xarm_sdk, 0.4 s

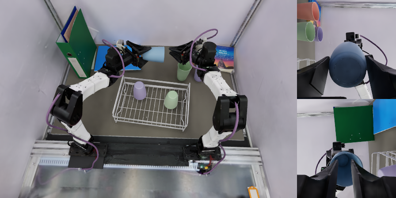R 448 -125 308, 68 72 -13, -9 -9 -99, 24. L 429 -3 303, 69 -72 -6, 5 -4 100, 67. Camera -191 -28 970, 47 2 -88, 3 -100 0
right.set_servo_cartesian([447.5, -125.3, 308.0, -97.3, -0.1, -43.4])
right.set_gripper_position(241)
left.set_servo_cartesian([429.2, -3.4, 303.0, 93.5, 0.7, 43.9])
left.set_gripper_position(664)

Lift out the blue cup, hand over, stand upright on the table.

right.set_servo_cartesian([439.9, -119.0, 346.4, -91.9, -0.5, -44.4])
right.set_gripper_position(252)
left.set_servo_cartesian([432.6, -1.2, 314.1, 91.6, 0.3, 44.8])
left.set_gripper_position(266)
